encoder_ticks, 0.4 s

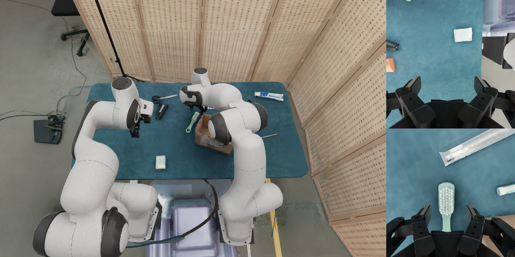R joints 16 35 3 -102 3 131 -5, 595 -32 67, -12 3 -99, -39 -92 2, 56. L joints 0 -42 -1 -153 0 112 45, 329 245 315, 1 2 -100, -100 3 -1, 85. Camera -168 -12 1241, 48 0 -88, 3 -100 2
2235,2447,2082,892,2080,3536,1989,56,2044,1575,2040,308,2053,3319,2563,85

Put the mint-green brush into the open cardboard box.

2224,2514,2090,927,2093,3561,1976,56,2044,1575,2040,308,2053,3319,2563,85
